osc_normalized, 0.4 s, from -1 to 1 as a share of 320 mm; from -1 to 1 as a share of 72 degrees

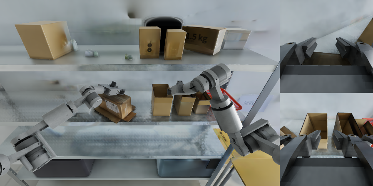R 762 -204 212, 78 0 -62, 0 -100 0, 33. L 924 145 135, 80 -35 -49, -46 -88 -12, 51. Base. Camera 100 1 652, 83 0 -55, 0 -100 0

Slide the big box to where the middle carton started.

[0.001, 0.002, 0.000, 0.000, 0.000, 0.000, 0.09, -0.018, 0.198, 0.000, 0.012, -0.004, 0.011, -0.40, 0.000, 0.000, 0.005]
